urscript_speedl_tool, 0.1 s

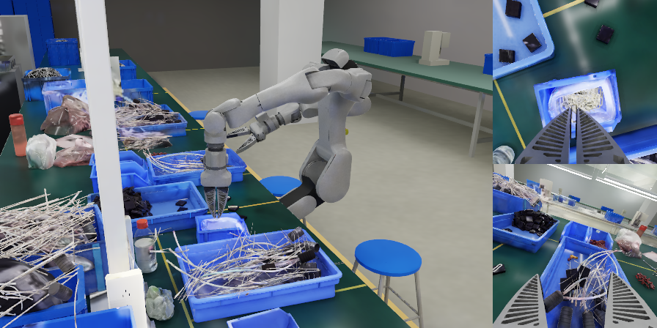R -66 649 2058, -88 39 -29, -41 -30 86, 118. L -103 709 1436, -1 100 0, 100 1 0, 9. Camera 821, 0 34 94, 100 0 0

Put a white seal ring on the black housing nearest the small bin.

speedl(in_tool([0.000, 0.000, 0.000, 0.00, 0.00, 0.00]), a=5) # right
rq_move(3) # right
speedl(in_tool([0.013, 0.008, 0.001, 0.00, 0.00, 0.00]), a=5) # left
rq_move(244) # left
